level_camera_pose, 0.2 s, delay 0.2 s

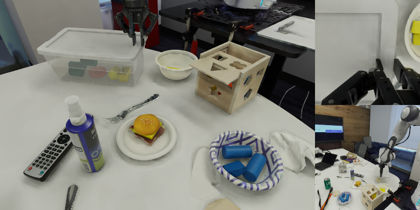R -64 270 644, 2 100 1, 98 -1 -18, 24. Camera 405, 0 65 76, 100 0 0
R484568411502600501598499482024

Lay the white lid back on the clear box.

R484568411502600501598499482042
